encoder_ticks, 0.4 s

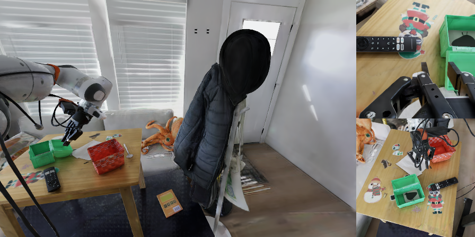R joints -4 27 1 -79 28 77 39, 572 105 108, -42 50 -76, 69 72 9, 32. Camera 15 -434 478, 92 2 -39, 3 -100 1
2007,2350,2056,1154,2369,2926,2493,32

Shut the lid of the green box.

1992,2447,2069,1270,2419,2861,2535,32
